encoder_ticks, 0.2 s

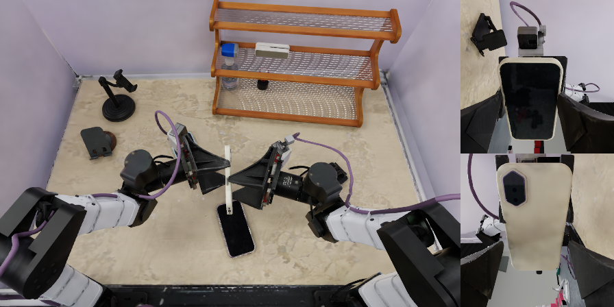R joints 27 92 25 65 -45 89, 246 -16 190, 31 95 -2, -2 -1 -100, 92. L joints -25 98 33 65 45 -90, 287 8 190, 34 -94 -1, 3 -1 100, 76. Camera -2 -17 802, 48 2 -88, 0 -100 -2
2356,3091,2332,2792,1541,3064,92,1764,3168,2423,2784,2561,1021,76

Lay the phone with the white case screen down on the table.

2371,3098,2339,2798,1584,3059,92,1764,3168,2423,2784,2561,1022,50
